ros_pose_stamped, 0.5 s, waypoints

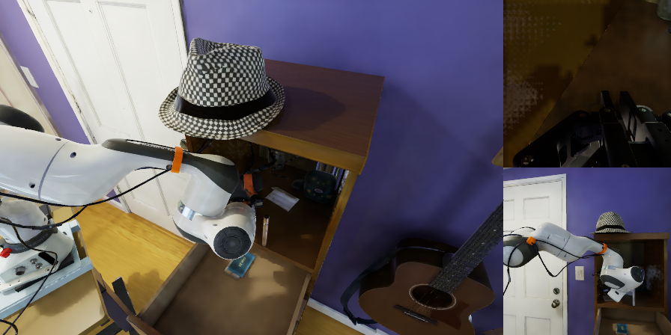R 585 -387 -365, 57 63 -52, 74 -67 1, 14. Camera 255 -813 202, 50 59 -64, 76 -65 1
pose: {position: {x: 0.5850, y: -0.3873, z: -0.3651}, orientation: {x: -0.797, y: -0.355, z: -0.448, w: 0.196}}
gripper: {position: 0.0140}

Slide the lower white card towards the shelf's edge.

pose: {position: {x: 0.5620, y: -0.4006, z: -0.3697}, orientation: {x: -0.806, y: -0.343, z: -0.444, w: 0.188}}
gripper: {position: 0.0145}
